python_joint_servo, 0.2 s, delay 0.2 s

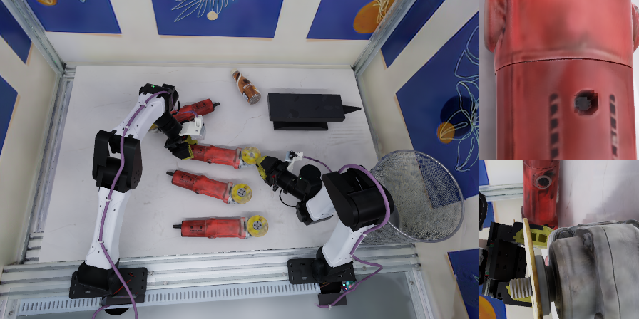R joints 12 110 16 79 -34 84, 333 -135 72, 66 72 -22, -18 -13 -98, 21. L joints -16 148 126 -81 39 86, 399 80 33, -34 -54 -77, -94 20 28, 50. Camera -18 23 925, 39 -10 -91, -6 -99 9
right.servo_j([0.217, 1.920, 0.279, 1.373, -0.586, 1.473])
right.gripper.move(0.021)
left.servo_j([-0.281, 2.579, 2.194, -1.410, 0.680, 1.505])
left.gripper.move(0.050)

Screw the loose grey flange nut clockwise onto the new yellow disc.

right.servo_j([0.174, 1.768, 0.174, 1.359, -0.572, 1.417])
left.gripper.move(0.009)
